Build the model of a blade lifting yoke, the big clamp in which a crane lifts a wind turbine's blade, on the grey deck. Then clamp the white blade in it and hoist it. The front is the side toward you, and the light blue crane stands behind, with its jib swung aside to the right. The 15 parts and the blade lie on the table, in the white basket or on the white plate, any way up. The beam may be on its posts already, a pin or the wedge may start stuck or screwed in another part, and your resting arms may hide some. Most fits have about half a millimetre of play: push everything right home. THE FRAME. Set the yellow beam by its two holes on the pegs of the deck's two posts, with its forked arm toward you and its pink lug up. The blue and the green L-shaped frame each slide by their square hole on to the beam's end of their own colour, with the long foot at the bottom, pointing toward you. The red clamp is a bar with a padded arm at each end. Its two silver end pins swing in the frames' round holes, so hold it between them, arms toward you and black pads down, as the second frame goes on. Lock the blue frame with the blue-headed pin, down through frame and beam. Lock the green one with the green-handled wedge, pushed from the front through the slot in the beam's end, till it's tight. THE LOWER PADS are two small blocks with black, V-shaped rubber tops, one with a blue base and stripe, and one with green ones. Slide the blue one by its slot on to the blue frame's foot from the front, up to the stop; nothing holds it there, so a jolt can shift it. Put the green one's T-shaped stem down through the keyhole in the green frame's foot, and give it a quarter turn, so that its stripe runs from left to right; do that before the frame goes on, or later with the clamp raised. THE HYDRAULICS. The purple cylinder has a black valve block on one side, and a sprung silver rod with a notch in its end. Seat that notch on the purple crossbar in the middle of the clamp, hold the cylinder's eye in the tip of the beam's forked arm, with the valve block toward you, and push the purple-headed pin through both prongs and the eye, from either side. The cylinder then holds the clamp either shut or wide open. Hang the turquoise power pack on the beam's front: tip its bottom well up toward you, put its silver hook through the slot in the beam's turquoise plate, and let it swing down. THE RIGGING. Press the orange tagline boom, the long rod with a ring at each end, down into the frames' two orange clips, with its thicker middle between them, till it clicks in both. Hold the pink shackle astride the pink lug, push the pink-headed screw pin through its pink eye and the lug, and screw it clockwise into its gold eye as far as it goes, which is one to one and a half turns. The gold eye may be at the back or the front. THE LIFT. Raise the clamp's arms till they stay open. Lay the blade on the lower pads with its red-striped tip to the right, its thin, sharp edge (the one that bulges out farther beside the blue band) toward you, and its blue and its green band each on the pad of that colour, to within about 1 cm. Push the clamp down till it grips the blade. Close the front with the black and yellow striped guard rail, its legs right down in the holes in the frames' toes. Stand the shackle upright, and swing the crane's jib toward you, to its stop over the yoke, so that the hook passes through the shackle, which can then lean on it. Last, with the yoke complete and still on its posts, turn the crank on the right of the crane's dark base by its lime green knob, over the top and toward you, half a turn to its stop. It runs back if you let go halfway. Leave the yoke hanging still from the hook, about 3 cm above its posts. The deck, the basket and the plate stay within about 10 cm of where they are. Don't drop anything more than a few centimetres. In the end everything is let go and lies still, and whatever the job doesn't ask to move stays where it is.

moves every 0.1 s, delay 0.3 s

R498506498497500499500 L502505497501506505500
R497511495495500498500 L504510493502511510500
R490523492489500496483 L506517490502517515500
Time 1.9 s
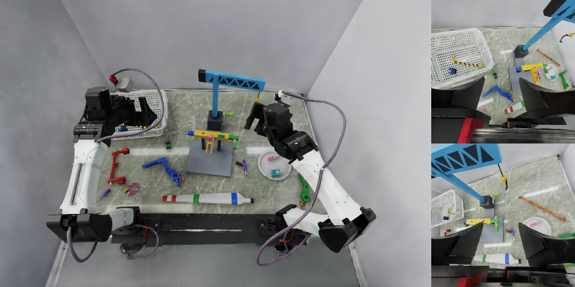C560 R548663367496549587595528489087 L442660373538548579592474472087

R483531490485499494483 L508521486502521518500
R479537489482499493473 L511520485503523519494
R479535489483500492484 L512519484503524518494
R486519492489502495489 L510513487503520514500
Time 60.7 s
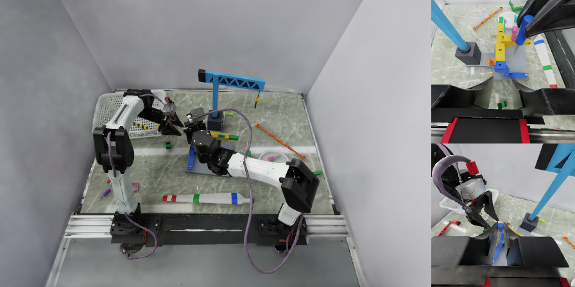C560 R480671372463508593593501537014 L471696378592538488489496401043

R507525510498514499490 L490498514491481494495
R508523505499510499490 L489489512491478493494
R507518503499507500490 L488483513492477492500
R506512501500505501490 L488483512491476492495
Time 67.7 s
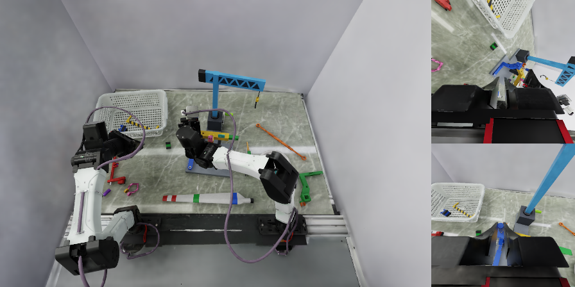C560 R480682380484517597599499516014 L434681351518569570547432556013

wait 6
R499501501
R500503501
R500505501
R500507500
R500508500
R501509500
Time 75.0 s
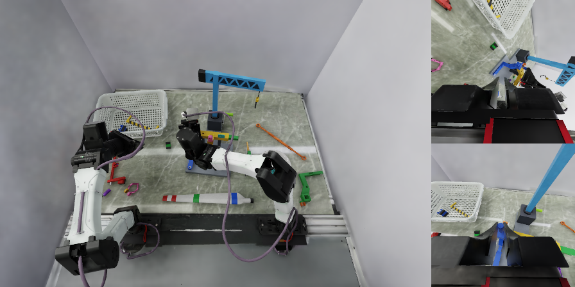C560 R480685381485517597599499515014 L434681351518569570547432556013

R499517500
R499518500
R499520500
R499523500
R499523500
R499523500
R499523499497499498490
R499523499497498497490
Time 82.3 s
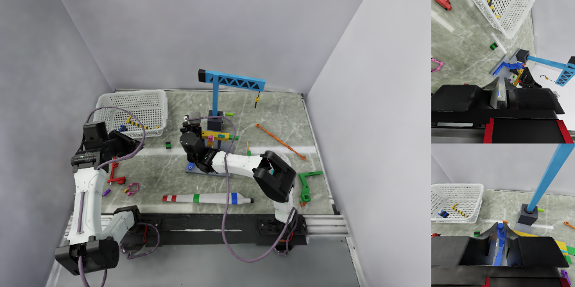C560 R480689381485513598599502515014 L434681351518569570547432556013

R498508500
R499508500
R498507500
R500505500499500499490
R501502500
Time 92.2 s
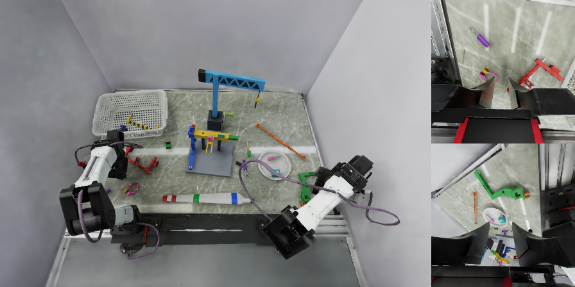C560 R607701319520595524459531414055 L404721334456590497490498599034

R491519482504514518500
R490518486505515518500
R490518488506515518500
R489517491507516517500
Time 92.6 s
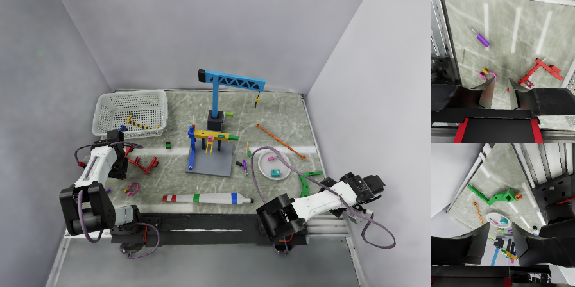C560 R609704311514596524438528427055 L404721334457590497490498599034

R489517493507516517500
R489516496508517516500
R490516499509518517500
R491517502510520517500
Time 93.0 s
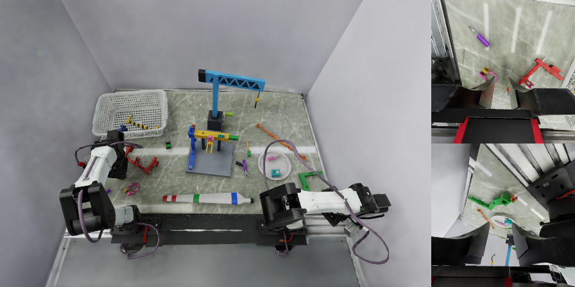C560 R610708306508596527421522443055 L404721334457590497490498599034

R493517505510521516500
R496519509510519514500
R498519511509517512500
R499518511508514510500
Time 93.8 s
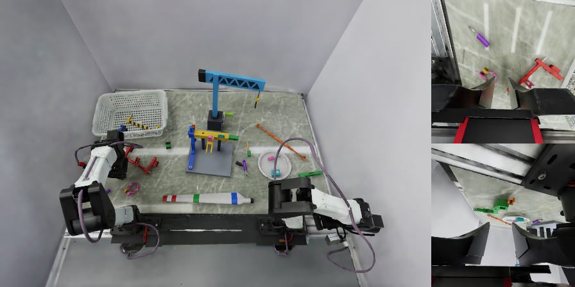C560 R610717306500592538403509478055 L404721334457590497490498599034

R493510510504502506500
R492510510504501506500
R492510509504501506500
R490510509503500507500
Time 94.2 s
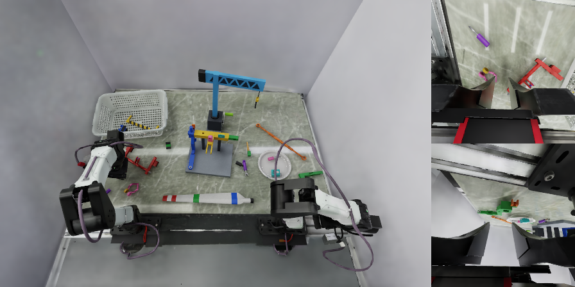C560 R612720307501591540401508485055 L404721334457590497490498599034

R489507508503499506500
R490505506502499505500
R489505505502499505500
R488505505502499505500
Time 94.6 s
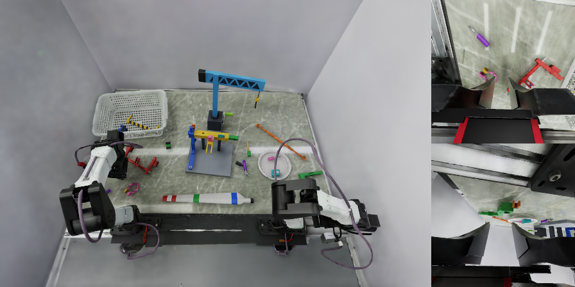C560 R613721308501591541401507487055 L404721334457590497490498599034

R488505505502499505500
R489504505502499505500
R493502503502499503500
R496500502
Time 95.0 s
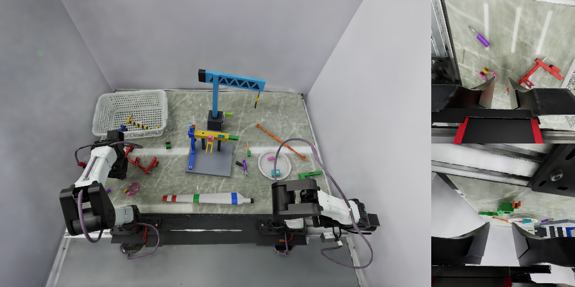C560 R612722309500591542401506487055 L404721334457590497490498599034

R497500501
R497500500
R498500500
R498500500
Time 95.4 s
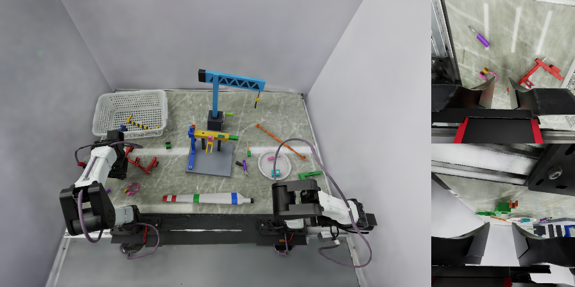C560 R611722310498590543401504486055 L404721334457590497490498599034

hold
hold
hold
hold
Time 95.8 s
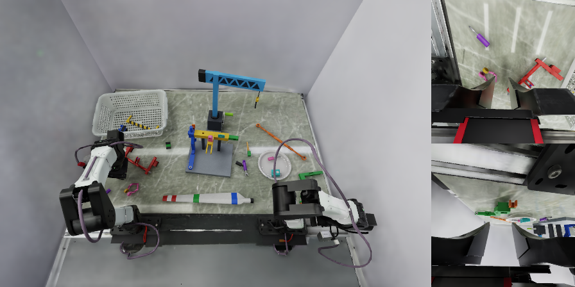C560 R611722310497590544401503486055 L404721334457590497490498599034

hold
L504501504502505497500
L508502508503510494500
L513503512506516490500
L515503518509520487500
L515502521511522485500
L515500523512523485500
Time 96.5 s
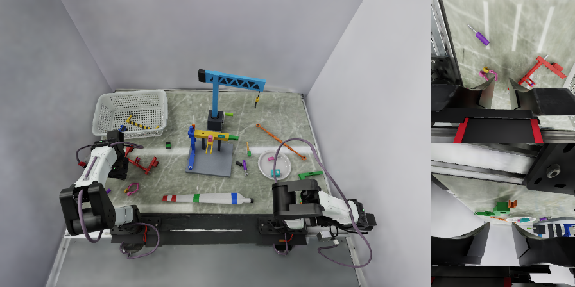C560 R610722310496590544401503486055 L406722334460591498494499600034

L516501523513523485500
L517501523513524486500
L517500523514524486500
L516499524514524486500
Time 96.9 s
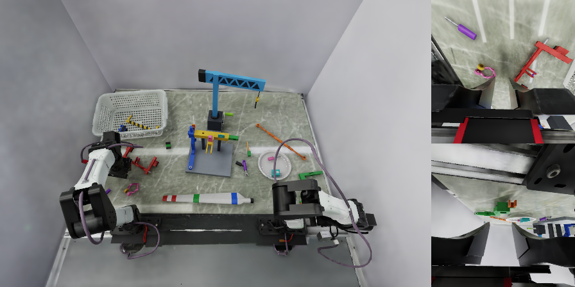C560 R610722310496590544401503486055 L410723337474596508510494599034

L511498520512518490500
L511499519511517490500
L511500517510515491500
L510501517510515491500
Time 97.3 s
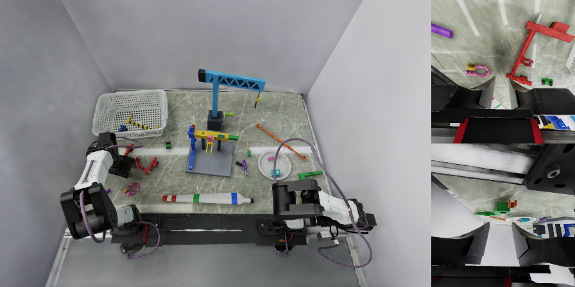C560 R610722310496590544401503486055 L414725340490598519527484595034

L509501517510514491500
L508500517510514491500
L508500517510514492500
L507499516509512493500
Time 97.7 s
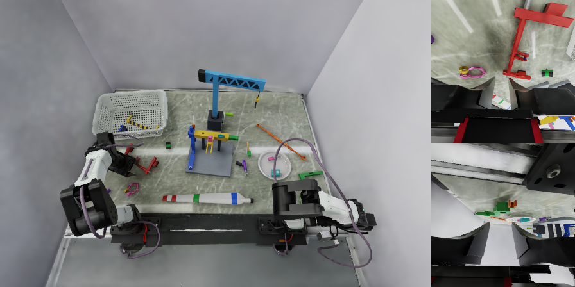C560 R610722310496590544401503486055 L417725342502597524537477590034

L505498515509510495500
L502497514508507497500
L500496513508505498500
L499495512507503499500
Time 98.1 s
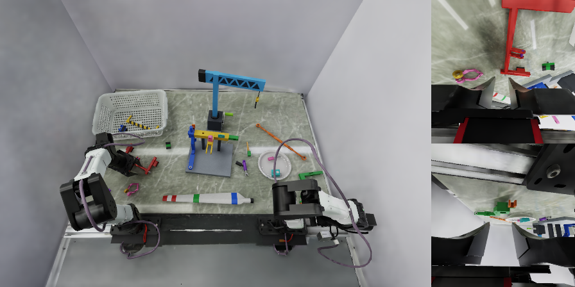C560 R610722310496590544401503486055 L420727344512596525544472585034

L499495512507502499500
L498495512507502499500
L498496511506502499500
L499497508504501500500
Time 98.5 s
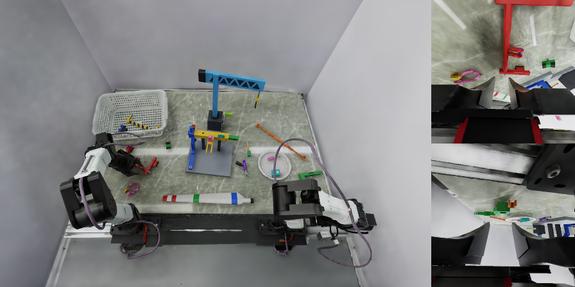C560 R610722310496590544401503486055 L420727344515595526546470583034

L499498505
L500498503
L500498502
hold
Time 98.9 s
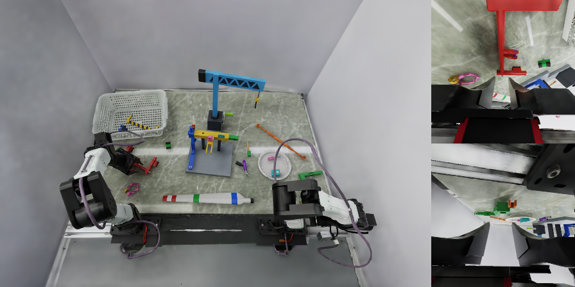C560 R610722310496590544401503486055 L420726346516594530547466581034

hold
hold
hold
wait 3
L501504501
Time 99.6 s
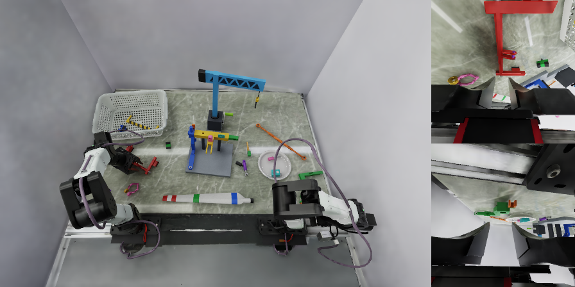C560 R610722310496590544401503486055 L420726347515594531547465581034

L501507504500500500500
L501511505
L501513507
L502515506
L503517504
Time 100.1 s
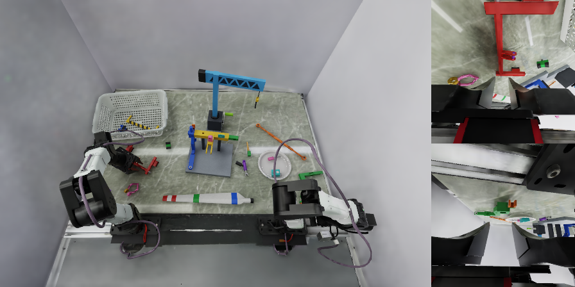C560 R610722310496590544401503486055 L419727348516594531547465581034

L504516500
L504516497
L504515497
L504516497
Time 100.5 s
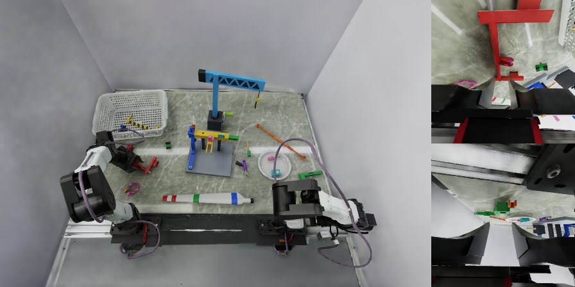C560 R610722310496590544401503486055 L419729350515593532548464580034

L504515496
L504515495
L504514494
L503512494
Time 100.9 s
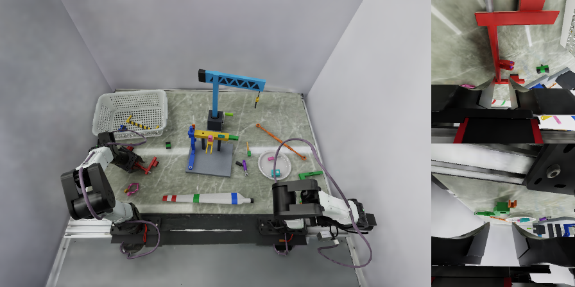C560 R610722310496590544401503486055 L420732351516593533548464580034

L503510494
L503509494
L503508494
L503508493
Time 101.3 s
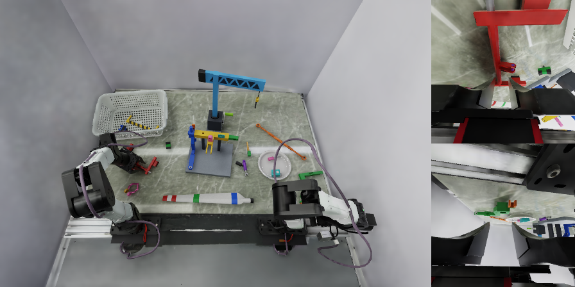C560 R610722310496590544401503486055 L420734351516593533548464580034

L503508493
L503507493
L501504496
L500502499
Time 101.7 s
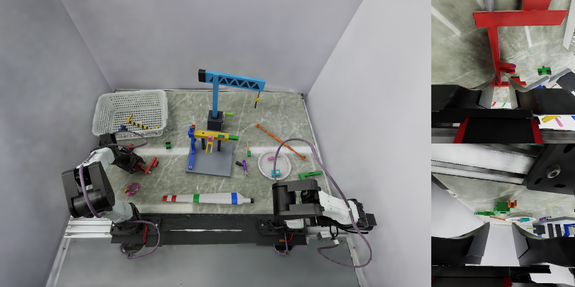C560 R610722310496590544401503486055 L420734351516593533548464580034

hold
L499500501500500501466
L499500500500500500466
L499500500500500500479
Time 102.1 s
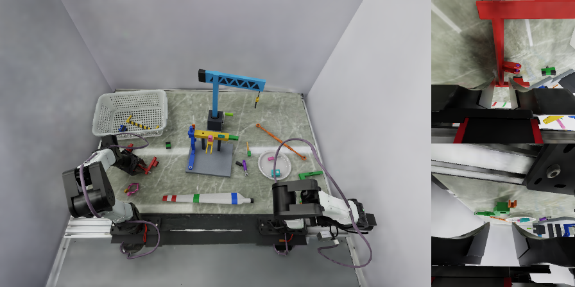C560 R610722310496590544401503486055 L421736350516594532547465581034

L500500500500500500490
L500499500500500500489
L500499500500500500489
hold
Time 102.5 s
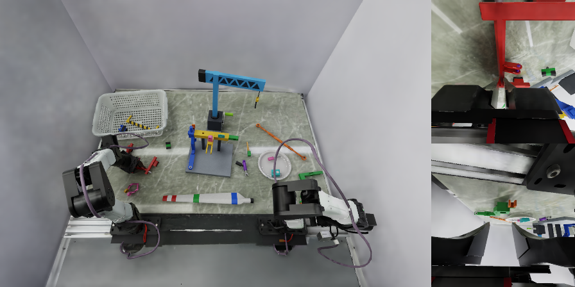C560 R610722310496590544401503486055 L421736350515594532547465581011

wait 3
L501495497499501500490
L502490495498503499490
L500488495499510499490
L498486495499518500490
L497487497501525500490
L496490500502528499490
L496493499501530498490
L496495497501530497490
L496493498501531497490
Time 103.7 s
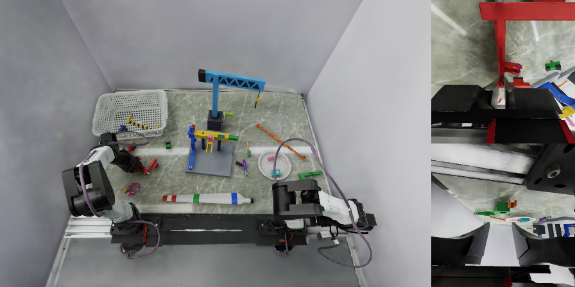C560 R610722310496590544401503486055 L420734349518594528559467574011

L496493498502531497490
L496492499502531497490
L497493498501531497490
L497493498501531496490
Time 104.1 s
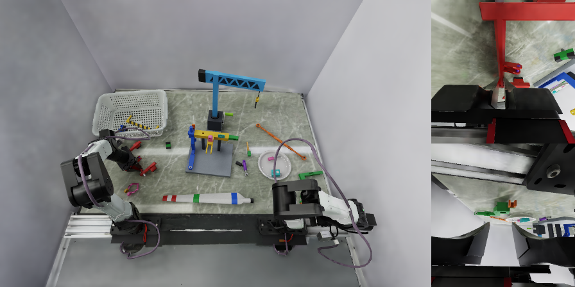C560 R610722310496590544401503486055 L418734348524595521576468556011

L498493498501531496490
L499493497501531496490
L499493498501530496490
L499493499501530496490
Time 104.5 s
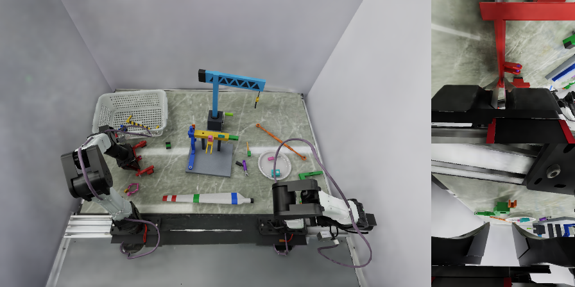C560 R610722310496590544401503486055 L416734349528595513589469533011

L499493499501530496490
L499493499500530496490
L499493499500530497490
L499496499500524497490
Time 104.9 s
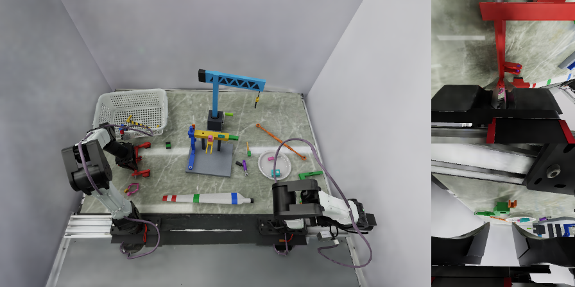C560 R610722310496590544401503486055 L414734349531595505594468509011

L499499499500519498490
L500500498500513498490
L501501498499509498490
L502502498499506498490
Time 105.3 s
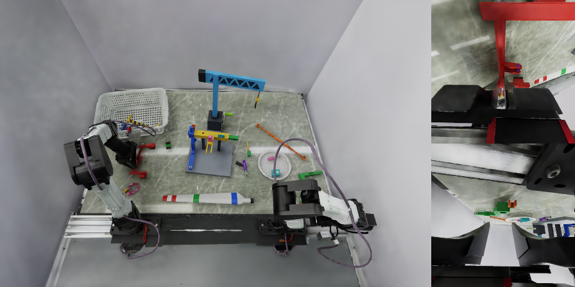C560 R610722310496590544401503486055 L413734350533594499593467486011

L502502498499504498490
L502501498499503498490
L502500498499503498490
L502500498499503498490
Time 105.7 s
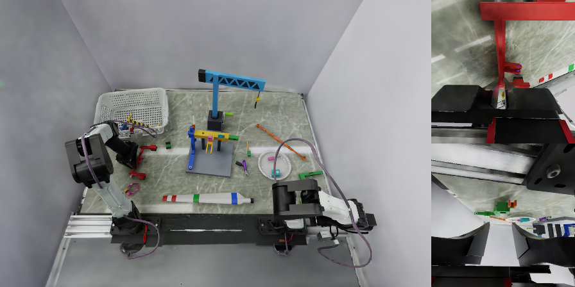C560 R610722310496590544401503486055 L413735350533594497592467480011

L502500498499503498490
L502500498499503498490
L502500498499503498490
L502500498
L501500498
L501500498
L501500498
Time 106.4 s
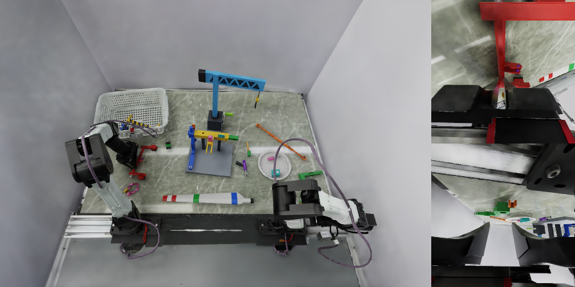C560 R610722310496590544401503486055 L413736350534594496592466478011

L500500498
hold
L500500498
L500500498
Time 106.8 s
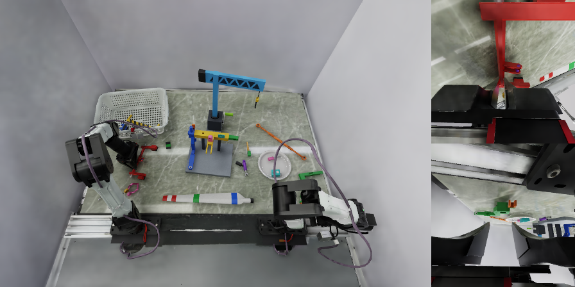C560 R610722310496590544401503486055 L413736350535594496591465477011

L500500498
hold
hold
L500500498
hold
hold
L500500498
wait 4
L500500499
L500499500
L500499500500500500514
L500499500500500500512
L500499502502500500511
L499499505503500501500
L499499507504500501500
L499499507504500501500
L499499506504500501500
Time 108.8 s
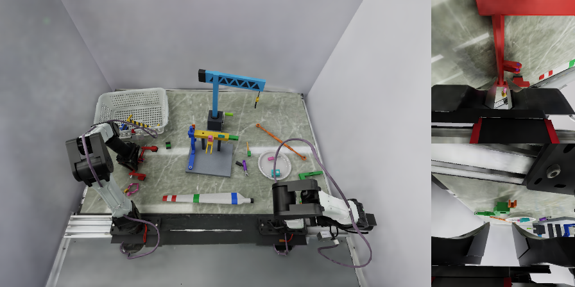C560 R610722310496590544401503486055 L413736348535593492591464478023

L499499506504500501500
L500496500503499500500
L500492493501499500500
L502485482
L502479475501497500500
L503476473500492502500
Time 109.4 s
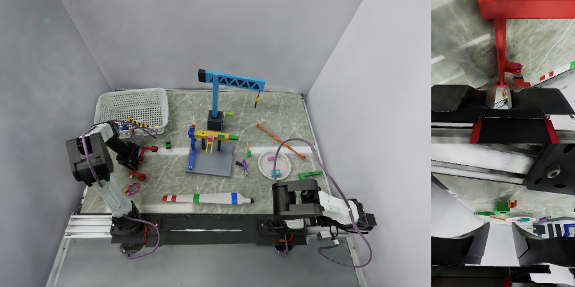C560 R610722310496590544401503486055 L413736349534594493591465477023

L501476475500486504500
L501476475499479506500
L502475473498473507500
L503474472498470507500
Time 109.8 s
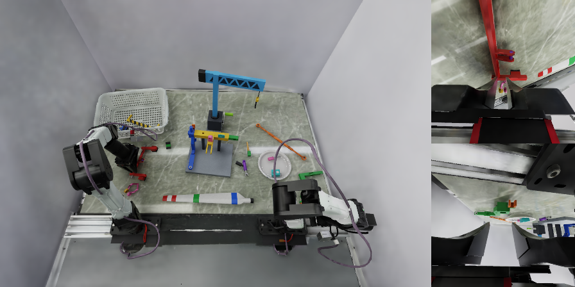C560 R610722310496590544401503486055 L414731344533594497592467477023

L504474473498469508500
L505477475498469508505
L506480476498469508505
L507483479498468507505
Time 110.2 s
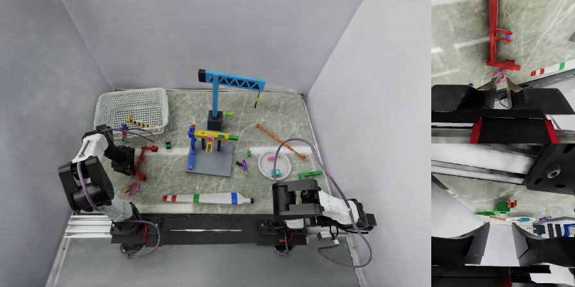C560 R610722310496590544401503486055 L415723337526596507597474495023

L506485482498468508500
L506488486499468508500
L506490488499468508500
L506493490499467508500
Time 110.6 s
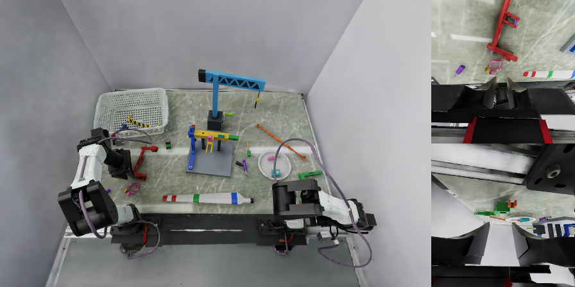C560 R610722310496590544401503486055 L416716331515598515596482521028

L505495493500466509500
L504499497501466509500
L503501500501466509500
L502503503502466509506
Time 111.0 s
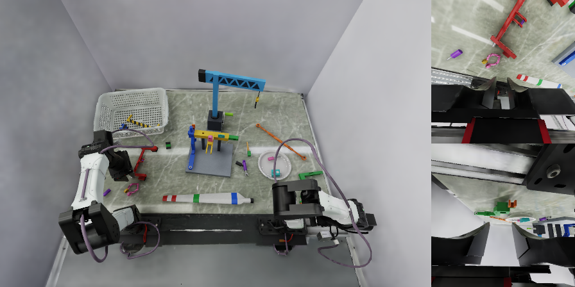C560 R610722310496590544401503486055 L419712329503598521589488544028

L502505506503467510506
L502508508503467510500
L501509511504467510500
L500510514505467510500
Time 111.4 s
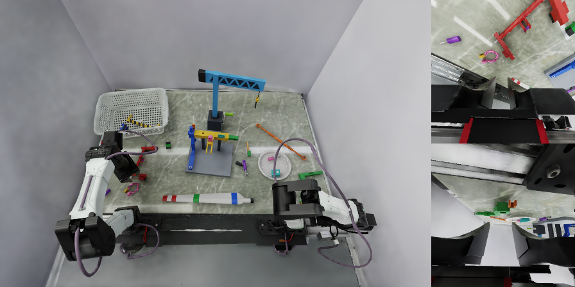C560 R610722310496590544401503486055 L423711328491597521576493565032

L499513516505467511500
L498514517505469511500
L497513517506472510500
L495511516506476509500
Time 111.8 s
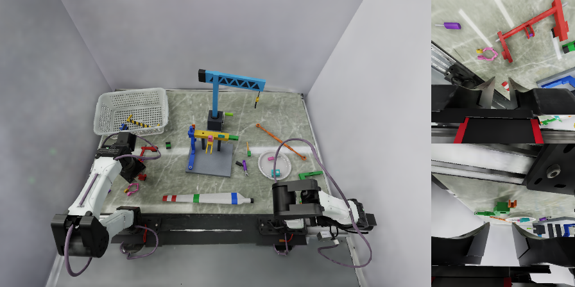C560 R610722310496590544401503486055 L426714330479596519559497581034

L494507513506481507500
L494506512505484507500
L495506511504486507500
L496507511504486507500
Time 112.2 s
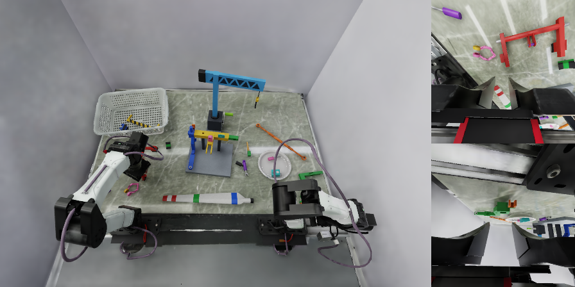C560 R610722310496590544401503486055 L428717333469594514541499591034

L496505510504489506500
L495503510504490506500
L495503510503491506500
L495502508503493505500
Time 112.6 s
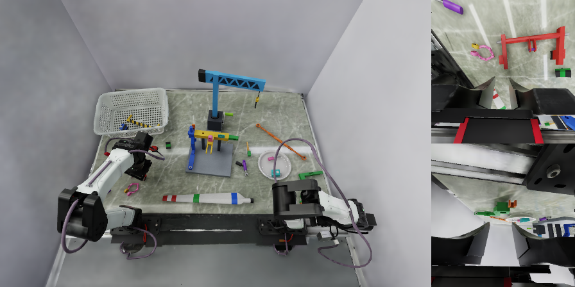C560 R610722310496590544401503486055 L428720334465593511531500595034

L495500508503495505500
L494497508504496504500
L494497508504497504500
L494497508503497504500
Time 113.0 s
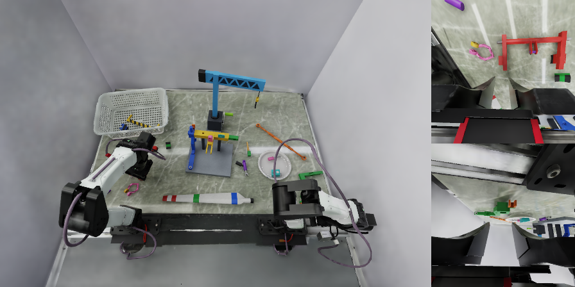C560 R610722310496590544401503486055 L428721335463592509526501597034

L494497507503497504500
L495498507503498504500
L497498506502499503500
L498498505
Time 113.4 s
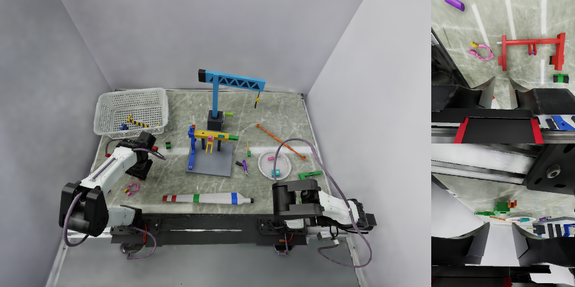C560 R610722310496590544401503486055 L428721335462592510524500597034

L500498503
L501498502
hold
hold
